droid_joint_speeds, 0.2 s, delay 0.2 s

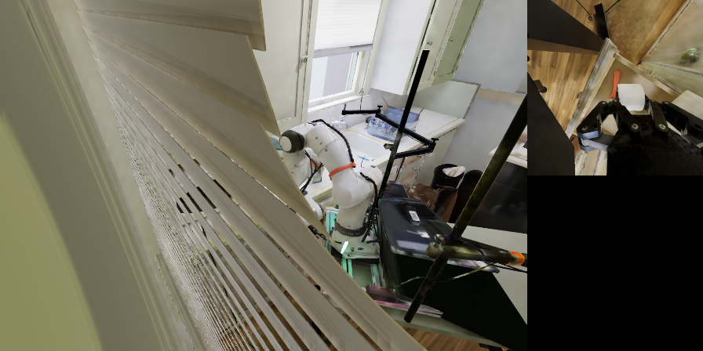R joints -35 56 2 -153 17 205 51, 178 -173 -195, -15 -2 -99, 97 -18 -15, 49. Camera 178 866 938, 20 -81 -56, -97 -24 0

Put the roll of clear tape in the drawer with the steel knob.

[0.03, 0.40, 0.01, 0.40, 0.16, 0.01, 0.11, 0.89]
